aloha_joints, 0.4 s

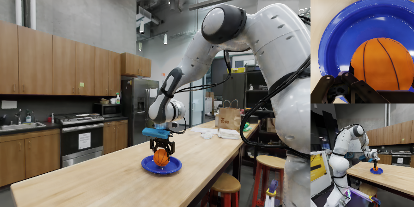R joints -17 22 -2 -124 -3 149 67, 533 -189 53, -1 -3 -100, 99 11 -1, 76. Camera 85 464 392, 61 -79 -6, -79 -61 3
[-0.292, 0.382, -0.040, -2.170, -0.051, 2.594, 1.172, 0.86]

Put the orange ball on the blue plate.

[-0.319, 0.423, -0.020, -2.138, -0.017, 2.603, 1.126, 0.41]
